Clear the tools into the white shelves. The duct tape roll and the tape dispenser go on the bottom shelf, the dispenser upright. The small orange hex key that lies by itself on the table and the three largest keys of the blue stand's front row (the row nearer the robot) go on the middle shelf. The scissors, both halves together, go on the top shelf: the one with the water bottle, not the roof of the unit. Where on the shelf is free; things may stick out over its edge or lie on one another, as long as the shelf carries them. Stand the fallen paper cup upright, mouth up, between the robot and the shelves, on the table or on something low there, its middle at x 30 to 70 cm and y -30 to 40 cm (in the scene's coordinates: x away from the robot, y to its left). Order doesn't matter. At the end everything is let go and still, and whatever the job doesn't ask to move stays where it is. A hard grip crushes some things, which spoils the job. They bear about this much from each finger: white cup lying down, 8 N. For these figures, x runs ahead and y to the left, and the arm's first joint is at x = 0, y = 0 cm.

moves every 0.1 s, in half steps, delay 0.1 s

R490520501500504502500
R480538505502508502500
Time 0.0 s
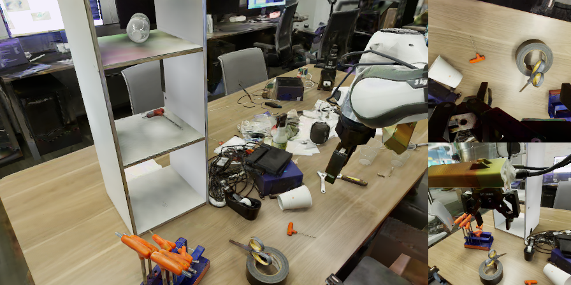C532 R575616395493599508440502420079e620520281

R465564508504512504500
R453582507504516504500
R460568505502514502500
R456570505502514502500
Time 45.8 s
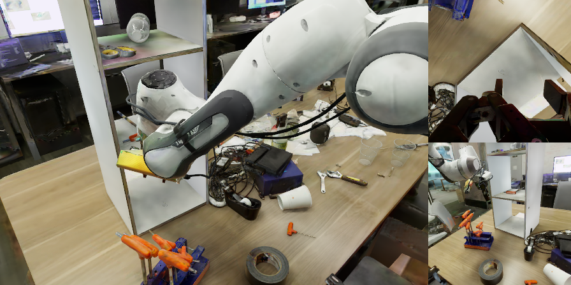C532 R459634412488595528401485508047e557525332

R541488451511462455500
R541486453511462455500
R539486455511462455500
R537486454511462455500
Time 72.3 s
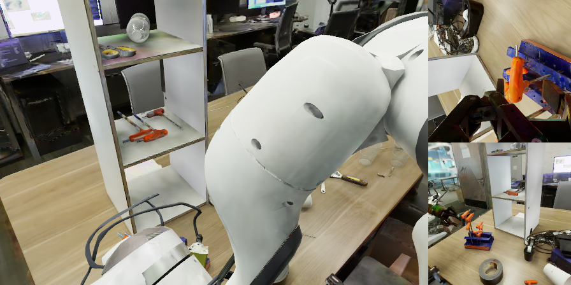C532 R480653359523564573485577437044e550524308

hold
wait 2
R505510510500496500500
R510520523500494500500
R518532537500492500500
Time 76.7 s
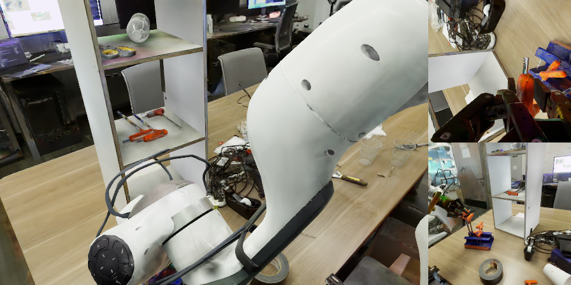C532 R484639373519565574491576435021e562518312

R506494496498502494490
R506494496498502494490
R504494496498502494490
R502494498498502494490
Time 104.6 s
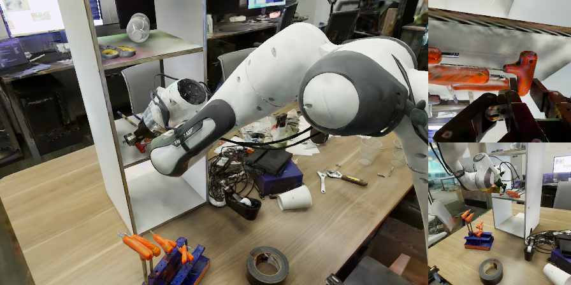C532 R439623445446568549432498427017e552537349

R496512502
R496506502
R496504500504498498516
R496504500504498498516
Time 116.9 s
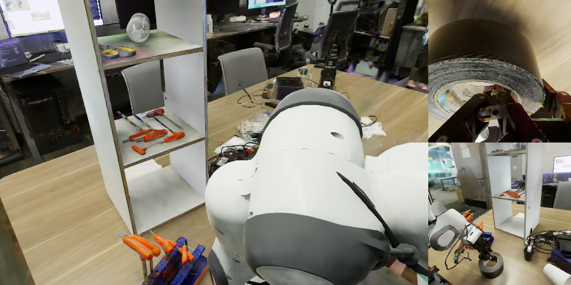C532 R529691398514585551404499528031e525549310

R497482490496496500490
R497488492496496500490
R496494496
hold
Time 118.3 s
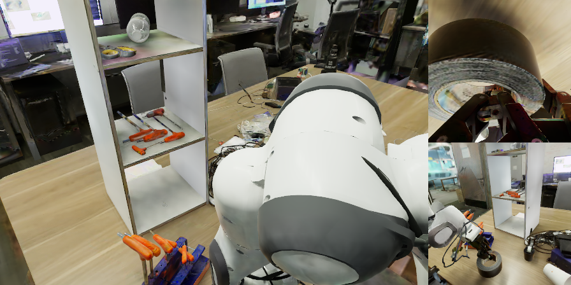C532 R529689396513587548404500526031e528545309

R498502504
hold
hold
hold
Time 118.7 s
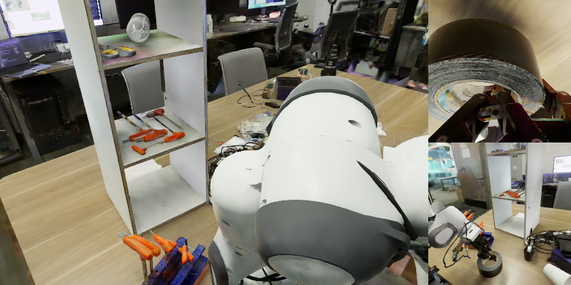C532 R529689397514586549403500526031e527546309

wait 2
R481498515500494500490
R462500529502488500490
R441500546502480500490
R428502559500474498490
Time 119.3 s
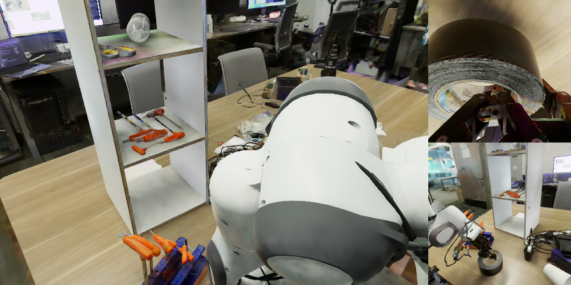C532 R526689398512586550403499525031e527546310

R438502558500476498490
R438504562500476496490
R434506562500474496490
R426508563500472496490
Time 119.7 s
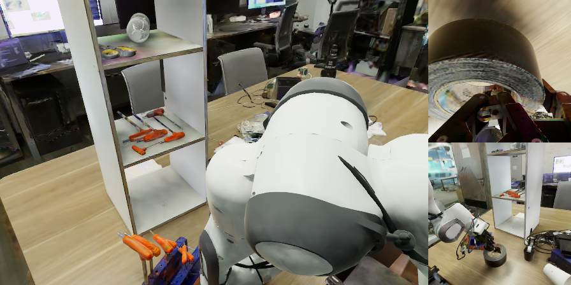C532 R517688406507585552401499515031e526548314

R441508548500476496490
R439510548500476496490
R433512548498476496490
R422514551498474498490
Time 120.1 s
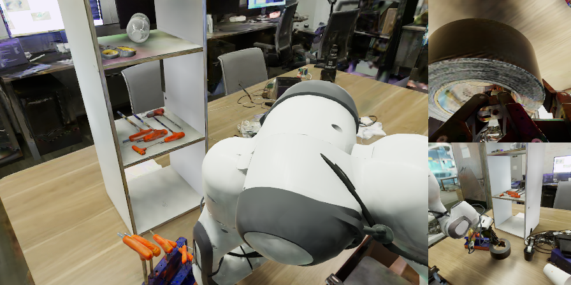C532 R508687415502584554400499505031e525551318

R435514542498478498490
R433514546498478498490
R431514547498476498490
R420514553498474498490
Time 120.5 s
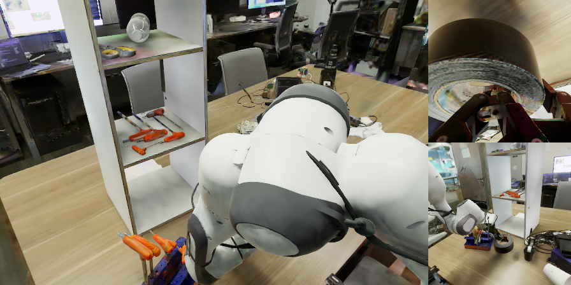C532 R499687422497583555400499495031e525553323

R435514544498478498490
R433514548498478500490
R428516549498478498490
R420518553498476498490
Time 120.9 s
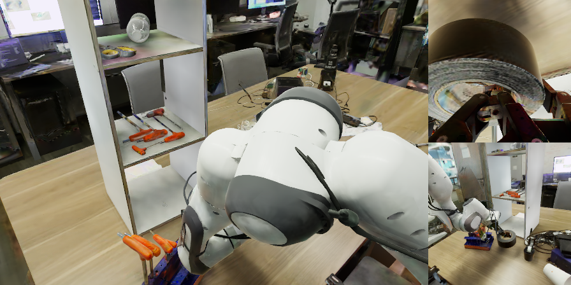C532 R489688429491583555401499486031e524556329

R433516544498480498490
R431516545498480500490
R426520549498478498490
R418520555498474498490
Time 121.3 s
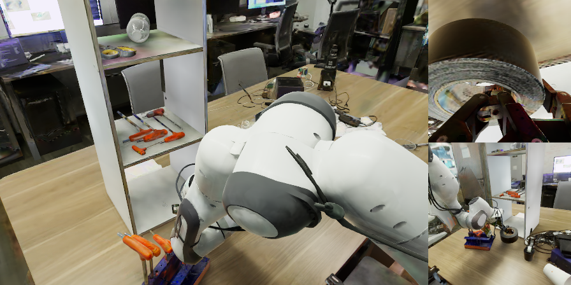C532 R480688436487582555402499478031e525560334

R433518546498478498490
R432520552498478498490
R430524553500476498490
R424524555500474498490
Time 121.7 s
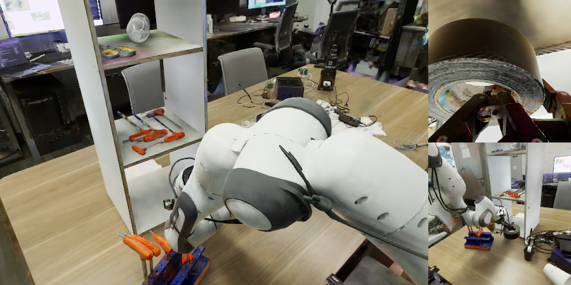C532 R471689444482582554405499470031e525565341

R441522540500478500490
R447526537500480500490
R454528531498480500490
R454526529498482498490
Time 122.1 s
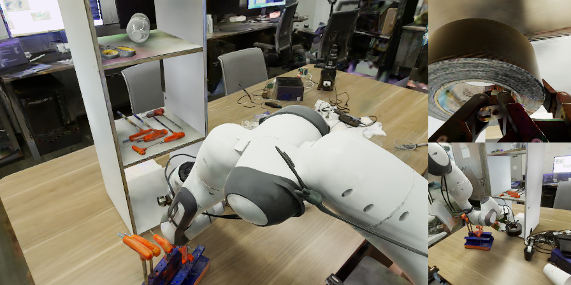C532 R463692451476581553408499461031e527571348

R458524525498482498490
R462522521500486498490
R467522516500486500490
R473524510500488500490
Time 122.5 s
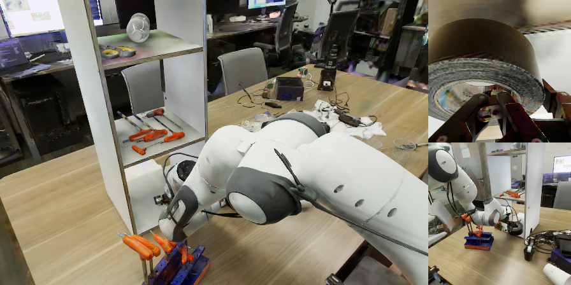C532 R459694455474581552410500456031e528576352

R475524508498488500490
R481524507498490498490
R484524505498492498490
R488520501498494498490
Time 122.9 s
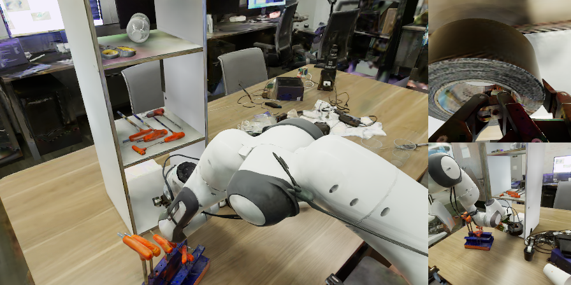C532 R458696456472581552411500454031e529579354

R488516497
R490510497
R490508497498496500516
R492504497498496500516
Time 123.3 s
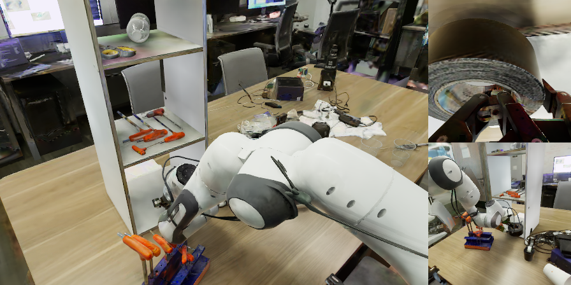C532 R457698456472581552412500453031e529581354

R494504498498496500516
R498506496498498500511
R503512492
R505512492
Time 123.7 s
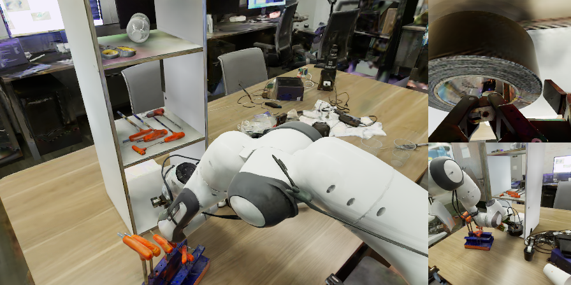C532 R456697457471581551412499452047e529581355

R503510492
R502506494
R504504496
hold
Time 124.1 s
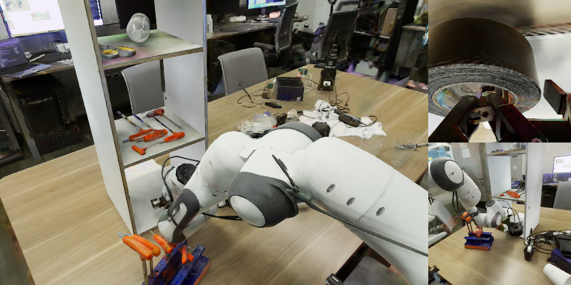C532 R456698456471581551412499452047e529581355

hold
hold
hold
hold
hold
hold
hold
R500496500
R500496502
R500496502
R500496500
R500496500
R500496500
R500496500
R500496500
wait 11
R502486496
R505474490
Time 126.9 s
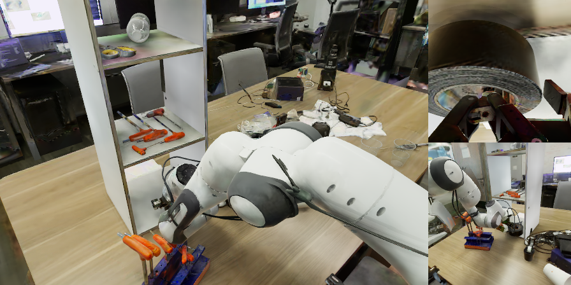C532 R456698456471581551413500452047e529581355

R515460485
R525450480498500498500
R552448475496502496500
R572448471494502496500
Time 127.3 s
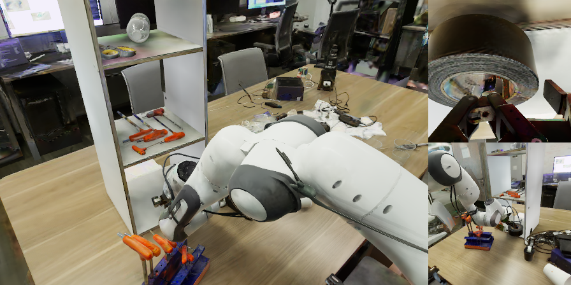C532 R458694455471581551412499452047e530576354

R564464476496502496500
R574474477496500496500
R582482480496498496500
R585488482496496496500
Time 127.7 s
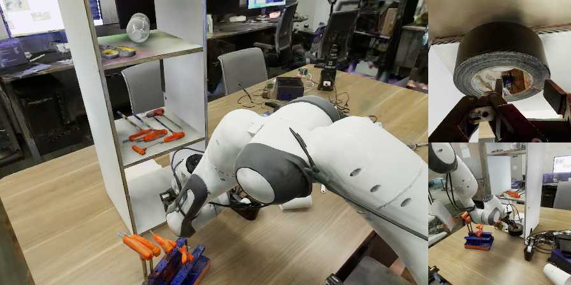C532 R467688452474582551411500455047e533566353

R591490484494492496531
R591490486494490498531
R593488488494488498529
R569488491496490498520
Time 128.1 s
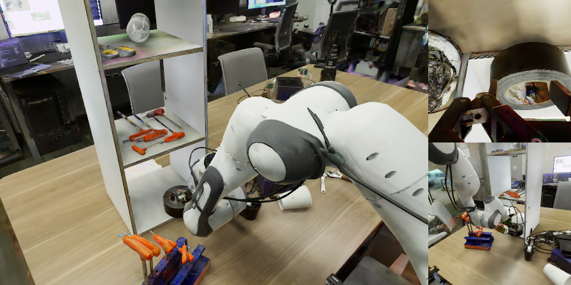C532 R481688450476584549411501454063e538559356

R569486493498486498511
R569486493498482500500
R577488493498480500500
R564488500498484500500
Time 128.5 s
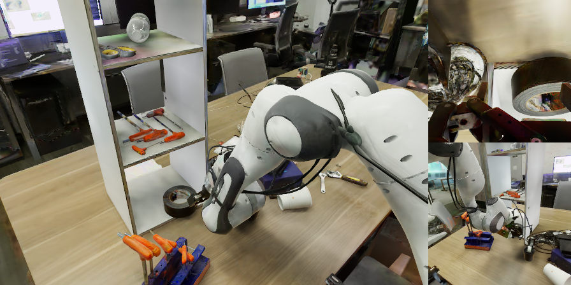C532 R493688449475585547414502450078e547554361

R570486505498482500500
R570484503500480500500
R578484501500476500500
R564484504500482502500
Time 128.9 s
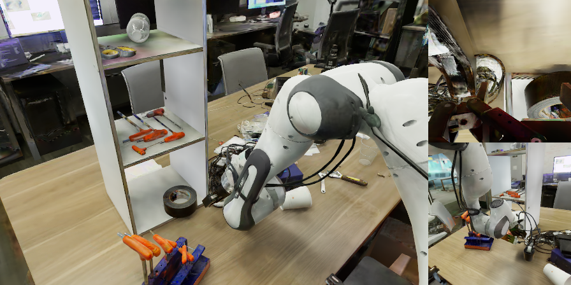C532 R507687448472586543419502442078e560550367

R570484507500482502500
R572484507502480502500
R580484507502478502500
R563484510504484502500
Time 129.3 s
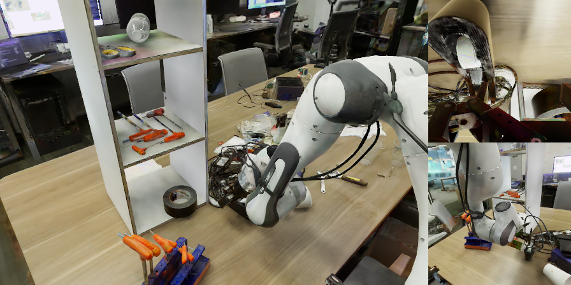C532 R517687447469586540423502436078e571548371

R563484512504486502500
R553484510504486500500
R545484509504486502500
R543484511504488502500
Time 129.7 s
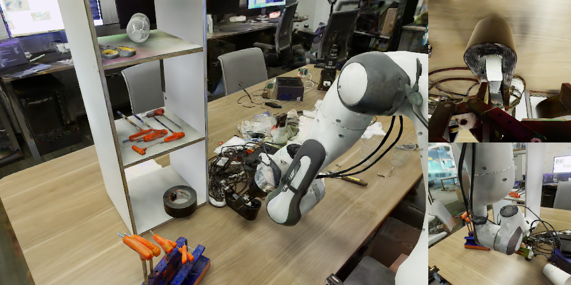C532 R528687446466586538428502430078e584547373

R533486516504492502500
R529486518504494500500
R523486518504494500500
R519486517504494500500
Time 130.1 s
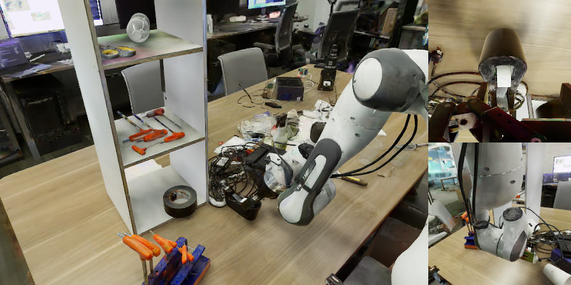C532 R533686446464586537431502428078e590547374

R521486517504494500500
R525488520504494500500
R527488520504496500500
R527488520
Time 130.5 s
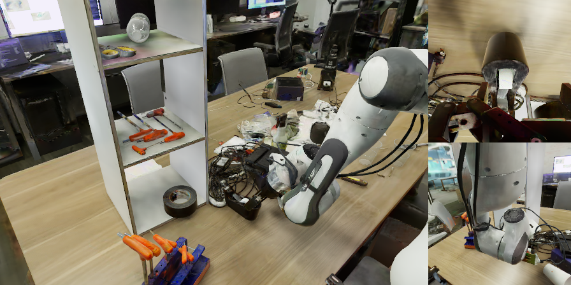C532 R535686445463586536432502427078e593547374

R521488521
R513488521
R506488522
R504488522
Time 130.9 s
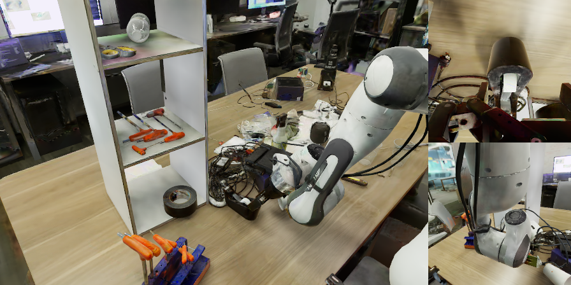C532 R537686445463586536432502426078e595547374

R504488522
R504488522
R506488522e520502501
R505492520e518504501
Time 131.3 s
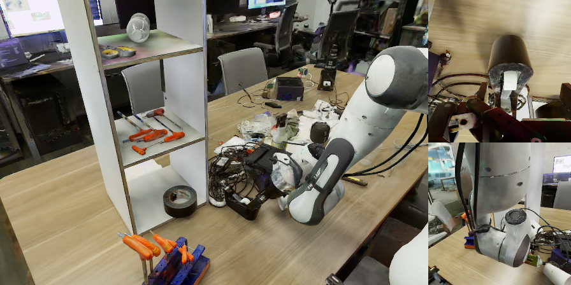C532 R537685446463585537433502426078e596547374

R503498514
R501504508
R498508502
R496508500
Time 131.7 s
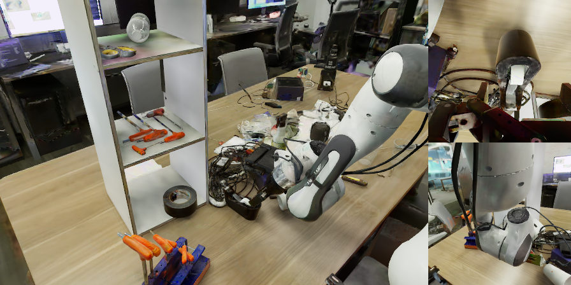C532 R538684448463585538433503426078e598546374

R496506500
R498506500
R498506500
R498506500
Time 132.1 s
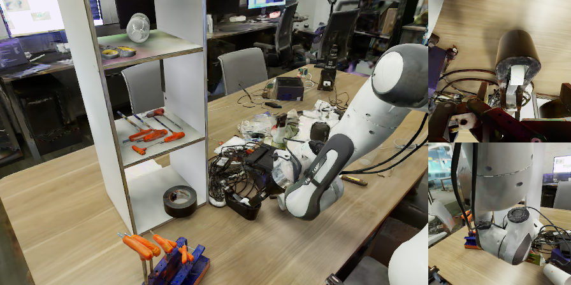C532 R538684448463585537433503426078e598547374

R498504500
hold
hold
hold
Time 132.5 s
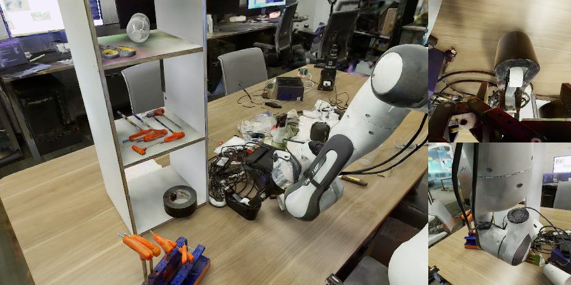C532 R538685447463585537433503426078e598547374

hold
R493514510
R487530515
R483546521
R478556525
R478562529
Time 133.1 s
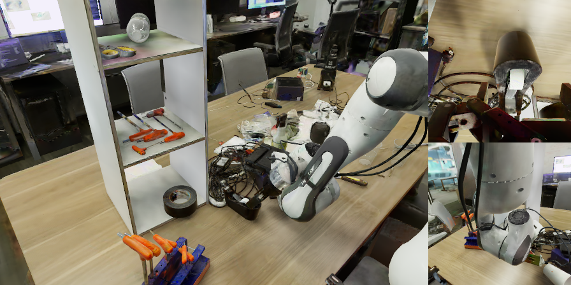C532 R536688449463585537433503426078e596550376

R478564533
R480556531
R482548529
R488536525
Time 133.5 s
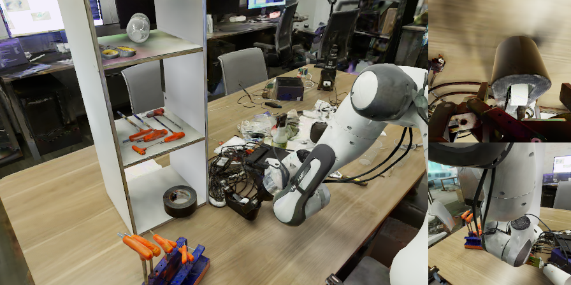C532 R532696452463586536433502426078e593557380

R493526522
R497516518
R501508512
R503502508
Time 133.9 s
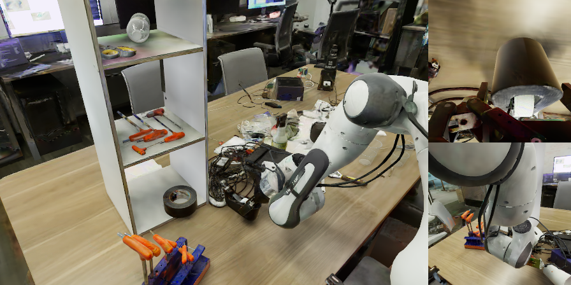C532 R530701454463586536433502426078e591562382

R504500506
R504498504504500500460
R504498502504500500460
R504500502502500500460
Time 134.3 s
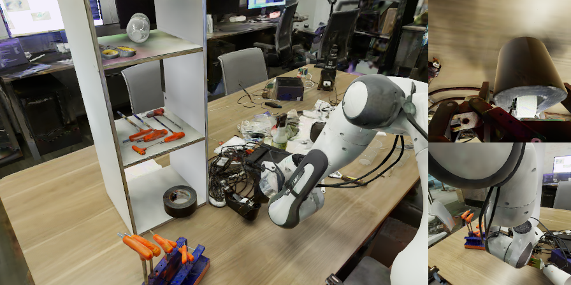C532 R531701455463585537433503426066e591562382

R502500500502500500460
R500500498500500500460
R500500498500500500460
R500500498500500500460
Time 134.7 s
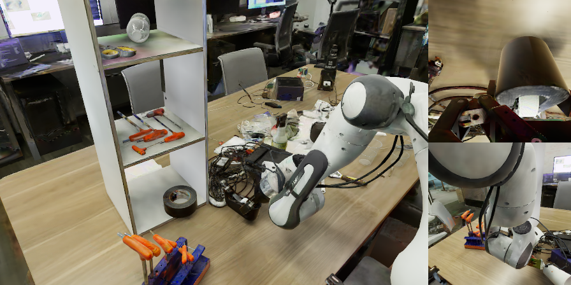C532 R531701455463585537433503426062e591562382

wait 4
R500490498
R500478498
R500458498
R500438498
R500420498
R502402498
R502394494
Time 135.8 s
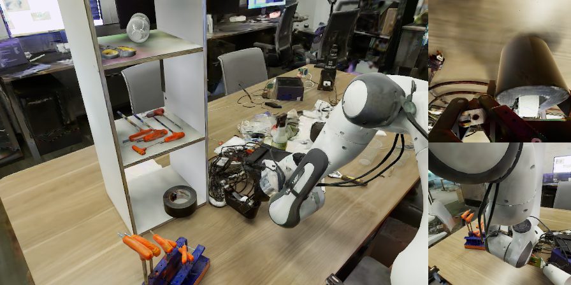C532 R530697456462584538433504426062e591560381

R507392492
R507414488
R509436487
R507454484
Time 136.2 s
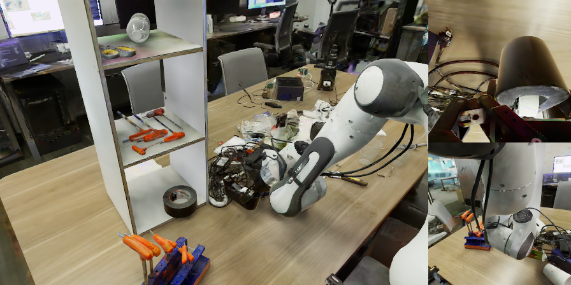C532 R530688457462584539433504426062e594554378

R505466486
R503468488
R503466492
R502468496
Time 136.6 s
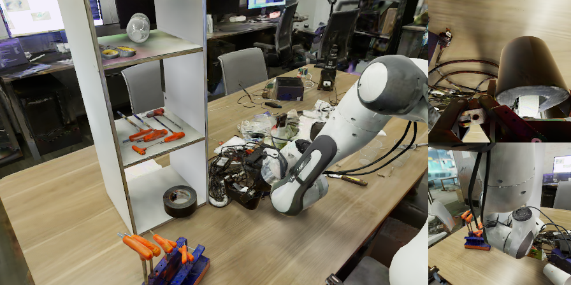C532 R530687455463585538433504426062e594552377

R504474498
R504484498
R500496498
R498504498
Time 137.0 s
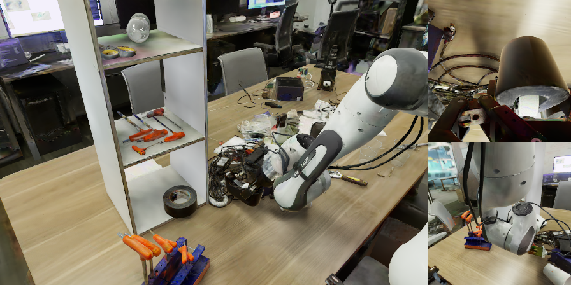C532 R531683455463585537433504426062e596549375

R496506500
R496506502
R496504506
R496504506
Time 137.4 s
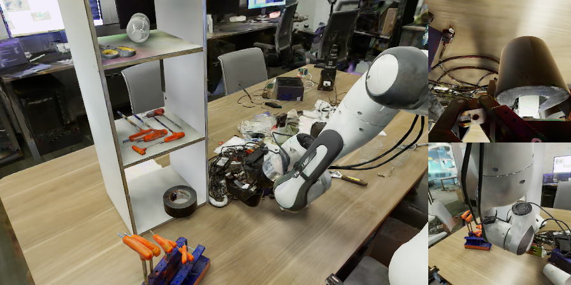C532 R531683454463585537433503426062e595548375

R476502492
R455498481
R432494465
R419490456
R430486461
R434480461
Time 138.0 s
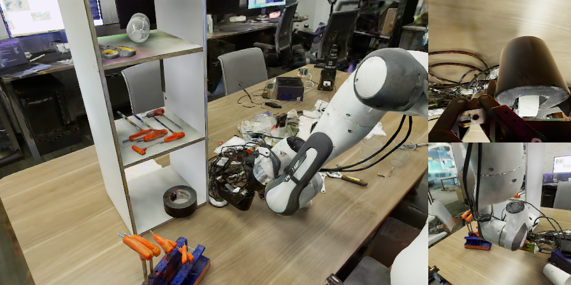C532 R521684449462586535434502425062e588548374

R438476464
R436474464
R452478471
R448478472
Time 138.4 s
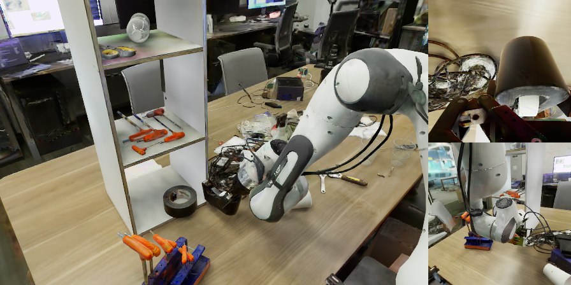C532 R509682443462586535434502425062e578546371

R444480474
R436480474
R447482480
R439484484
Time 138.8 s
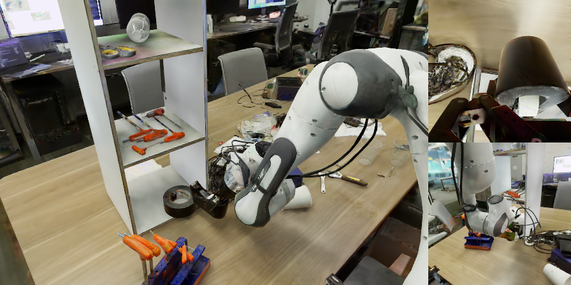C532 R499681437462586535434502425062e569544367

R435486490
R426488493506504500490
R438490498
R432496499
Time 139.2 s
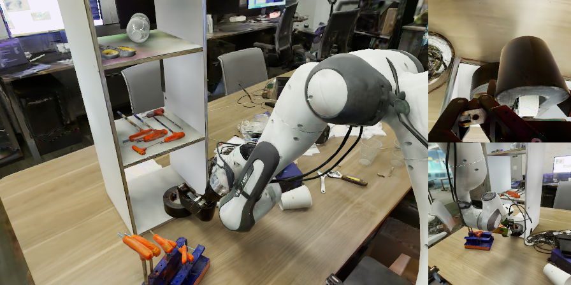C532 R488679433462585536434502425062e561544363

R428502501
R420508505
R431512507
R425522513
